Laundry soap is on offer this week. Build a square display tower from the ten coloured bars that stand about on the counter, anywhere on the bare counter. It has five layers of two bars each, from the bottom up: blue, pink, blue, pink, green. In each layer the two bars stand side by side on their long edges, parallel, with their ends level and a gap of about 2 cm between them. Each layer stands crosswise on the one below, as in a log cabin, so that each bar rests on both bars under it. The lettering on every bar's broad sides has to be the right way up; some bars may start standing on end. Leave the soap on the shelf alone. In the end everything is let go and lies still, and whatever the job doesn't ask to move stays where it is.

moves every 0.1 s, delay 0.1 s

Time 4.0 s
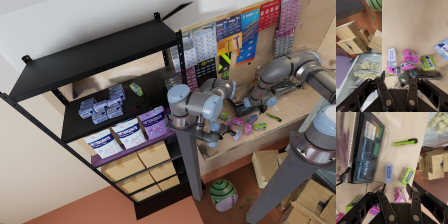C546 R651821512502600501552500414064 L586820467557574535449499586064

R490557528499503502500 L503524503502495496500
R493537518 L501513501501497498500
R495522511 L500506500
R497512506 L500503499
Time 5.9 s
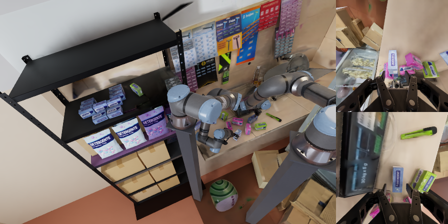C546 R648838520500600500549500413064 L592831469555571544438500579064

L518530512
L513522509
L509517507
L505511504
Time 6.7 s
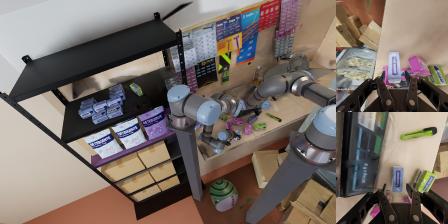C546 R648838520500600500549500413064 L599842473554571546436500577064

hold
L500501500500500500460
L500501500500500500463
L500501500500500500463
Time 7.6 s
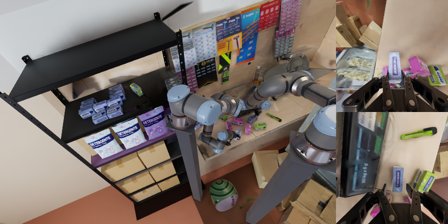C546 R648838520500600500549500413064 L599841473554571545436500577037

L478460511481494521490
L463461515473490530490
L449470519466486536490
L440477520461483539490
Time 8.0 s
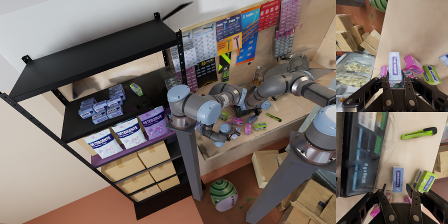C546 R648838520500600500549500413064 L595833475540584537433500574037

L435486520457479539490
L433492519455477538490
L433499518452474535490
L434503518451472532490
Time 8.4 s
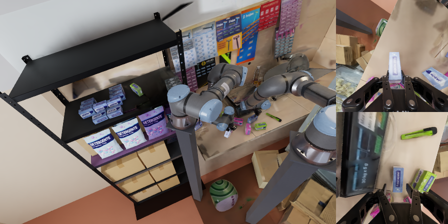C546 R648838520500600500549500413064 L580831480506600508421500562037

L435510520450470528490
L436515521449469524490
L440520523451469519490
L444525523454470515490
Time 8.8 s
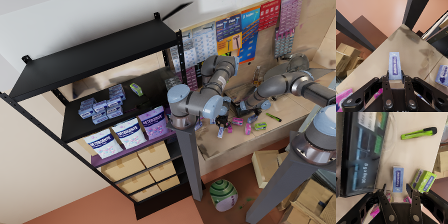C546 R648838520500600500549500413064 L564834484485593467409500542037

L454524519463476511490
L465520517472482507490
L478513511483488504490
L487508507490493502490
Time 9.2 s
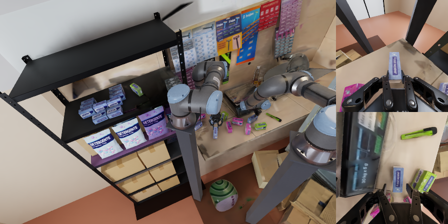C546 R648838520500600500549500413064 L553840489486575436402500522037

L493504503495496501490
L497502502498498500490
hold
hold
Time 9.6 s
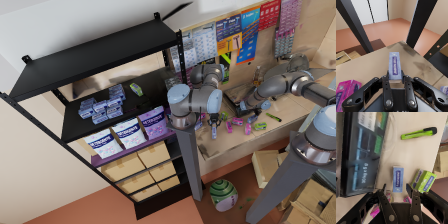C546 R648838520500600500549500413064 L551842491488571431401500517037

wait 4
R505505498499501500500 L500505499
R509509496499503500500 L500509498
R510521496 L500514498
R509532495 L500518498
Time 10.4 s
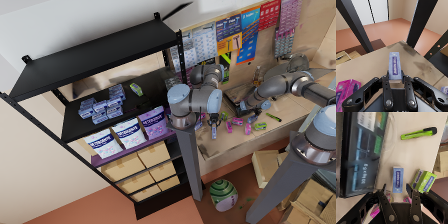C546 R649839520500600500549500413064 L550843491488571430401500517037

R506533496 L500517499
R504532497 L500516499
R502525498 L500512499
R501519498 L500509500
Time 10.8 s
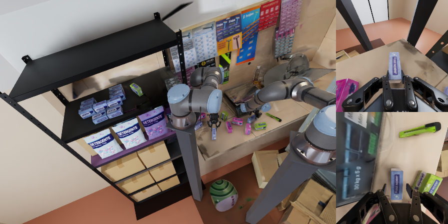C546 R651846519500600500547500412064 L550847490489571430401500517037

R501512499 L500506500
R501507499 L500503500
R501504499500500500460 L500502500499500501514
R501503499500500500460 L500501499499500501507
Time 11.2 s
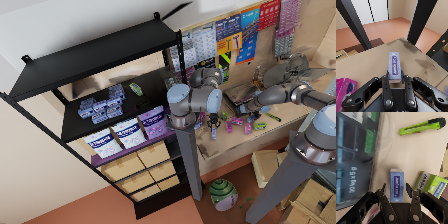C546 R651849519500600500547500412064 L550848490489571430401500517037

R501502499500500500460 L500501499500500501507
L500501499500500500507
R500501499500500500460
R500500499500500500463
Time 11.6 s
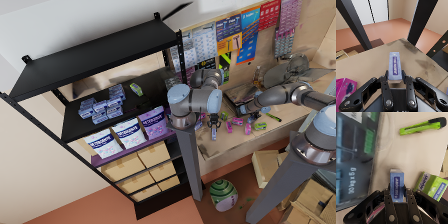C546 R651850519500600500547500412037 L550849490488570430401500517045

R500500499500500500463
R500500499500500500463
L500493501
L500486501
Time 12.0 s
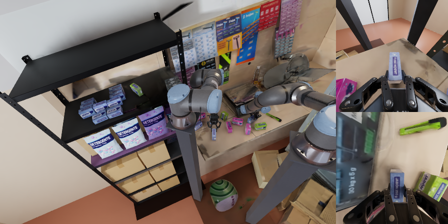C546 R651850519500600500547500412037 L550849490488570430401500517044

L500467502
L501449504
R500493499 L500435511504511499519
R500485499 L500427518507521498519
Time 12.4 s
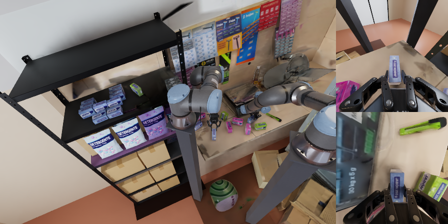C546 R651850519500600500547500412037 L550842490488570430401500517044

R495464499500498500490 L499424530511534497519
R489443502500497500490 L499424539514543495519
R471425500500493501490 L500428546515550492505
R454415496499490501490 L500431551516554490500
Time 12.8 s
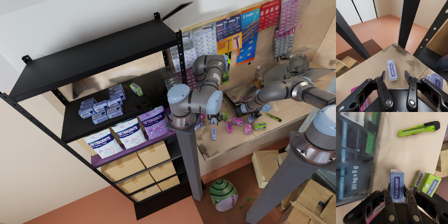C546 R650844518500600499548499412037 L550825495475576440408501540063

R435416489498486502490 L501434554515556488500
R421420483497483502490 L501437555514558487500
R410432477497479502490 L502439557512558485500
R402442472497477502490 L502441558511559484500
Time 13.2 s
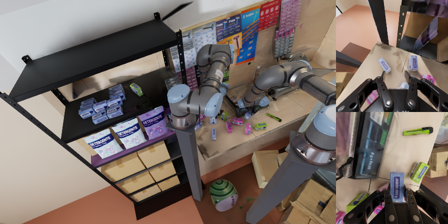C546 R637825516499600497557498418037 L550810508461585466436502577063

R396456466498474501490 L503443560508559483500
R393467462499472501490 L503444561506558482500
R392483459500470501490 L503446565504558482500
R392495456501469500490 L502447569502557482500
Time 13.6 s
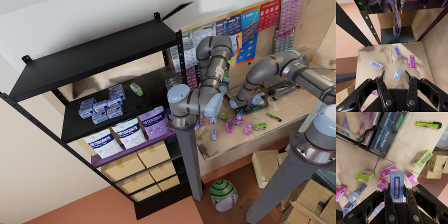C546 R613814508499600494573497431037 L550797521464593491481502598063

R394512455502469500490 L502458571500552483500
R397525454503468500490 L502468572499547485500
R406543454504469500490 L502484559499536489500
R415559452504470501490 L502497547499527492500
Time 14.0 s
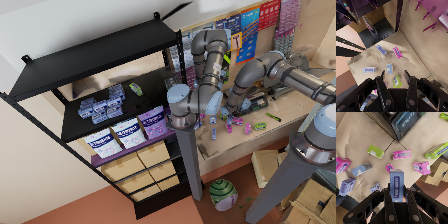C546 R590814499500600495586498449037 L551787536476597504521502598063

R430567459504473501490 L501501531500517495500
R443571465503476501490 L501503519500510497500
R460563473502482501490 L500503509500505498500
R472554480502486500490 L500502505
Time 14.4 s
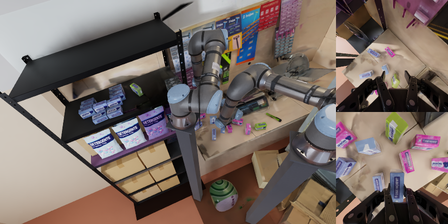C546 R570831487500600498596499473037 L551786546483598507542500591063

R482537488501491500490 L500501503
R489523493501495500490
R493512497501497500490
R496506499
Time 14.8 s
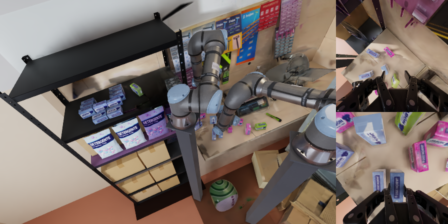C546 R565841484500600499598500482037 L551786547484598508543500590063

R497502500
R497500500
R498499500
hold
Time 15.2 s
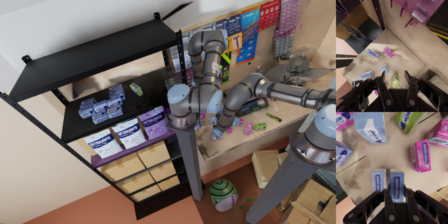C546 R564843483500600500599500483037 L551786547485598508543500590063

hold
hold
hold
hold
hold
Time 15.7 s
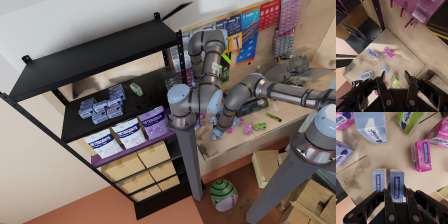C546 R564843483500600500599500483037 L551786547484598508543500590063

R499499502
R499499502
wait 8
R501505499
R501510499
R502516499
R503521497
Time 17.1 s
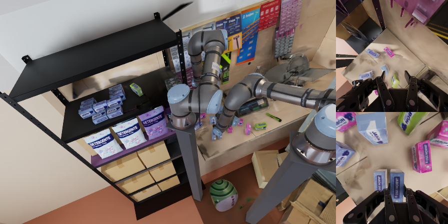C546 R564843484500600500599500483037 L551786547484598508543500590063

R502520497
R502518498
R502514498
R502511498
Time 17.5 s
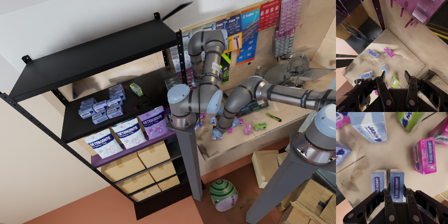C546 R564847484500600500599500483037 L551786547484598508543500590063

R502508498
R502506498
R501504498499500500514
R501503498499500500507
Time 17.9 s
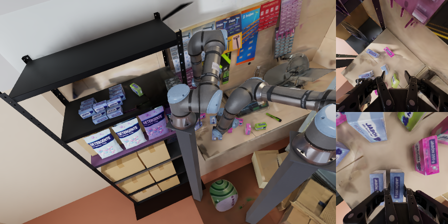C546 R564849484500600500599500483037 L551786547484598508543500590063

R501502498499500500507
R502502497500500500507
R502495498500500500507
R502488498
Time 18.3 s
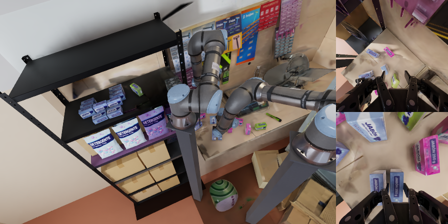C546 R564849484500600500599500483046 L551786547484598508543500590063

R501470498
R499452501
R510447510503497500520
R521447518505495499520
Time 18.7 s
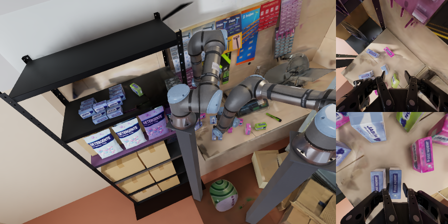C546 R565844483500600500599500483044 L551786547484598508543500590063

R542461533509491499520
R560475545512487499520
R566495549513486499509
R567510550514486499500
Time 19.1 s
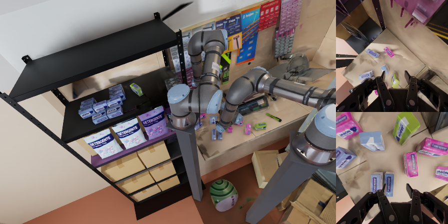C546 R573834489500600506599500490064 L551786547484598508543500590063

R554519539511489499500
R541523529508492499500
R526518518505495500500
R515512510503497500500
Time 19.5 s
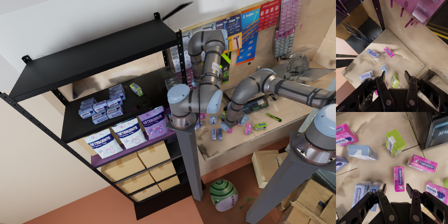C546 R587837499500599515600500499064 L551786547484598508543500590063

R508507505
R503503503
R501501502
hold
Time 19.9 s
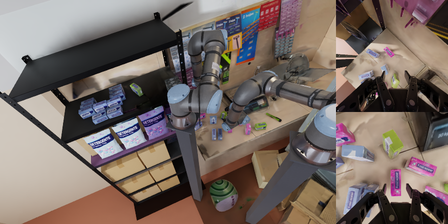C546 R590840501500599517600500501064 L551786547484598508543500590063

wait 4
R500506500
R500511501
R500520502
R501528502
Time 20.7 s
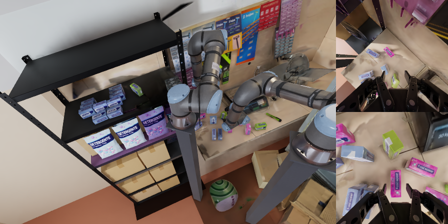C546 R589841502500598517600500502064 L551786547484598508543500590063

R501528503
R501526502
R500521502
R500516501
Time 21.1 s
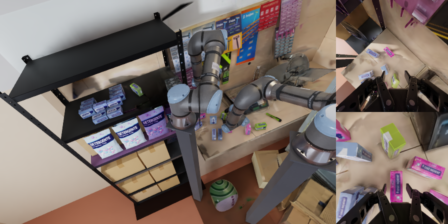C546 R590847502500598517600500501064 L551786547484598508543500590063

R500510500
R500506500
R500503500500501500460
R500502499500501500460
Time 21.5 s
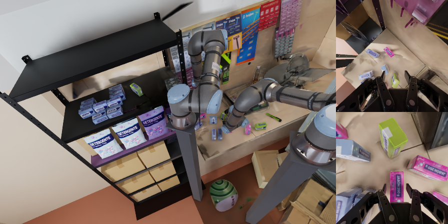C546 R590850503500598517600500501064 L551786547484598508543500590063

R501501499500501500460
hold
R500500500500500500460
R500500500500500500463
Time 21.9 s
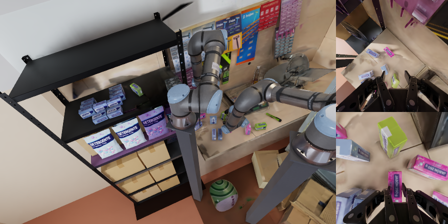C546 R590850503500598517600500501037 L551786547484598508543500590063

R500500500500500500463
R500500500500500500463
R500494500
R500487500
R497474499500493500490
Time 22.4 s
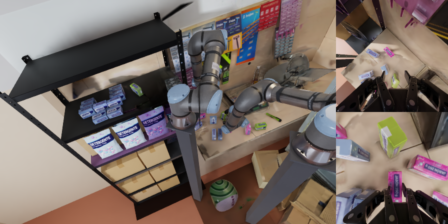C546 R590850502500599517600500501037 L551786547484598508543500590063

R494462500500487500490
R483453498500473500490
R475448495500461500490
R466449492500451500490
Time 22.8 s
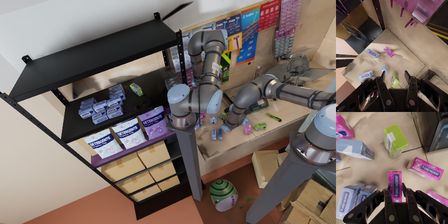C546 R589845502499599517600500507037 L551786547484598508543500590063

R459451489500444501490
R455456487501440501490
R452460486501438501490
R448465485501437501490
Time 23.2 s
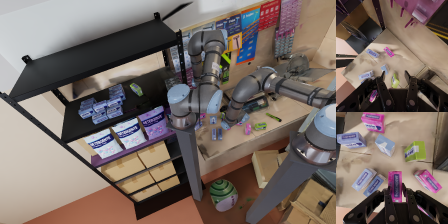C546 R582833499492599514588500547037 L551786547484598508543500590063

R445469484501437501490
R445481483500442500490
R446491483500447500490
R456501487500458500490
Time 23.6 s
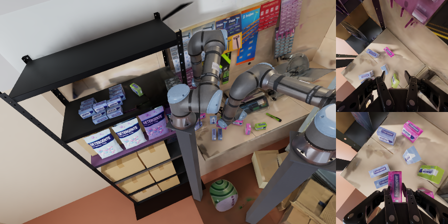C546 R568825495485599508548500588037 L551786547484598508543500590063

R466507491500468500490
R477507495501480501490
R487507496500488500490
R493504498500494500490
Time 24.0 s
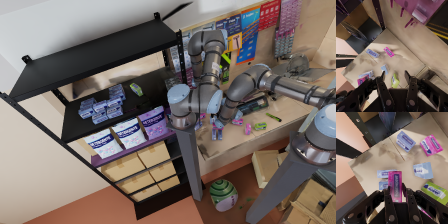C546 R559826492484599503521500598037 L551786547484598508543500590063

R496502499500497500490
R498501500
R498500500
hold
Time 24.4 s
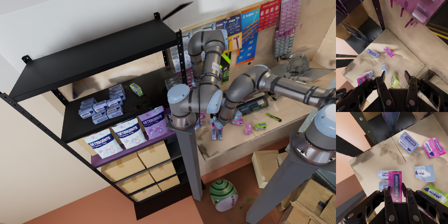C546 R558827492483599503517500598037 L551786547484598508543500590063

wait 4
R500504500
R500509499
R500514499
R500519498
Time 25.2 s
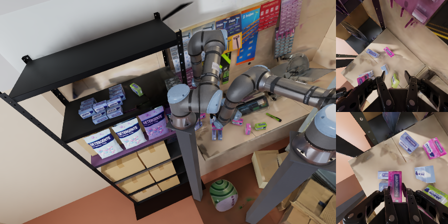C546 R558827492483599503517500599037 L551786547484598508543500590063

R500518499
R500517499
R500513499
R500510499
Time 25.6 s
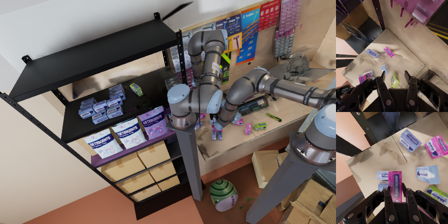C546 R558831492483599503517500599037 L551786547484598508543500590063

R500506499
R501504500
R501502500500500500514
R501501500500500500507
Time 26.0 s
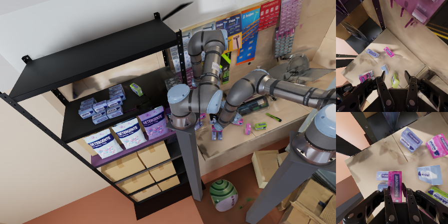C546 R557833492483599503517500599037 L551786547484598508543500590063

R501501500500500500507
R501500500500500500507
R500493500500500500507
R501486500
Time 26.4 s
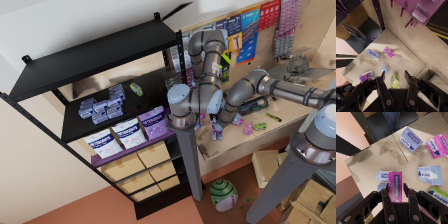C546 R557834492483599503517500599046 L551786547484598508543500590063

R501468500
R500451502
R514444499500505499520
R527442497500511497520
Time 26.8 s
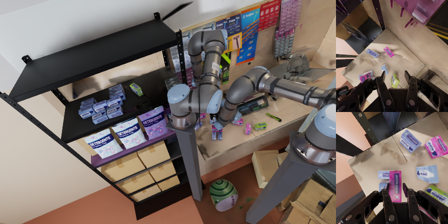C546 R558830491483599502517500599044 L551786547484598508543500590063

R552449492499520495520
R572456488498527493520
R587464485497534491509
R597471483496538490500
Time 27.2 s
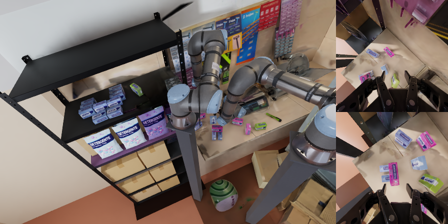C546 R569816489488599503530501595064 L551786547484598508543500590063

R601477482495542490500 L505505497
R603482482494544490500 L511509494
R603486481492545490500 L527522486
R604489481491546490500 L541535478
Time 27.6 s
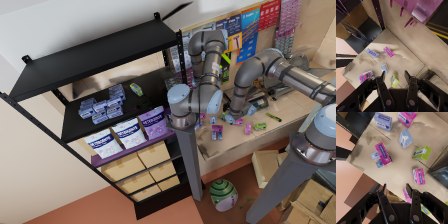C546 R592811485497600502560501580064 L553787547485598508543499590063

R604492480489547491500 L557548470499499500500
R604494480489547492500 L570557463
R604497480488547494500 L578563459
R604500479488546495500 L584567455
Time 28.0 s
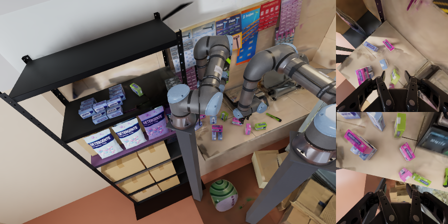C546 R618809480504600493586501551064 L565797541485599508542500591063

R604504479488544496500 L586569454500499500500
R604508480489542497500 L587570453
R597514482490537498500 L586571453500498501500
R590520482491533499500 L585573453
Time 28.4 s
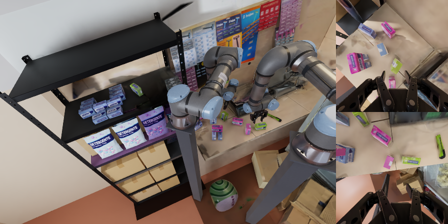C546 R643810475502598482599501516064 L586813531485599507542500591063

R571521485493525500500 L578572457
R554520488495519500500 L571570460
R534515492496512500500 L555559468
R520510495498507500500 L541548475
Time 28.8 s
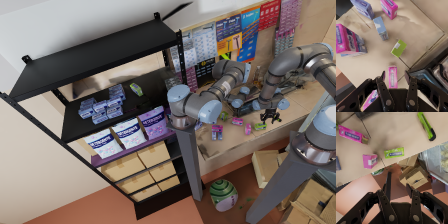C546 R661815472498597476600500493064 L605829521484598507541500591063

R511505497499504500500 L525533483
R505502499 L514521489
R502501499 L506512493
L502507496
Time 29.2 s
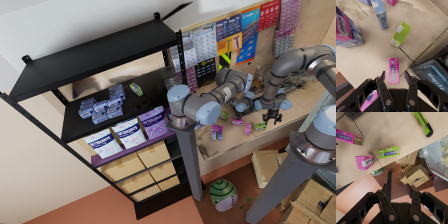C546 R665816471497597474599500489064 L613838517484598507541500591063

L500504497
L499502498
hold
L498499500
